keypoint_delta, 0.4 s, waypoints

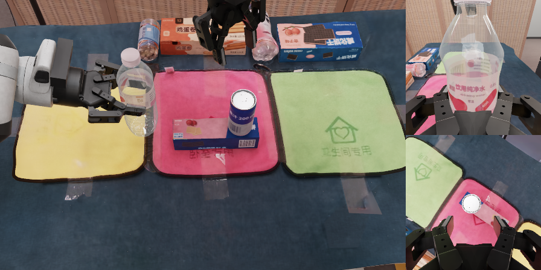R 59 541 510, 16 96 -22, -80 0 -60, 60. L -126 641 479, 96 29 3, 3 0 -100, 54. Camera 813, 0 85 52, 100 0 0

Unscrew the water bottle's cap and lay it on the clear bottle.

R483446475485508522467508532 L555501502497506542500505461
